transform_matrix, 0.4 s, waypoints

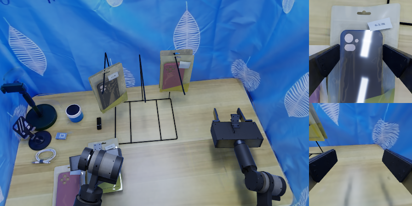R 575 -287 104, 97 0 -26, 0 -100 0, 85. L 420 196 27, 37 7 -93, 18 -98 0, 72. Camera 78 4 867, 58 -1 -81, -1 -100 0
right matrix: 0.258 0.005 0.966 0.575 -0.001 -1.000 0.005 -0.287 0.966 -0.002 -0.258 0.104; gripper: 0.085
left matrix: 0.910 0.184 0.371 0.420 0.171 -0.983 0.069 0.196 0.378 0.001 -0.926 0.027; gripper: 0.072

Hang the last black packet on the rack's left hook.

right matrix: 0.258 0.004 0.966 0.575 -0.001 -1.000 0.004 -0.286 0.966 -0.002 -0.258 0.104; gripper: 0.086
left matrix: 0.907 0.184 0.378 0.420 0.172 -0.983 0.066 0.196 0.384 0.005 -0.923 0.057; gripper: 0.064
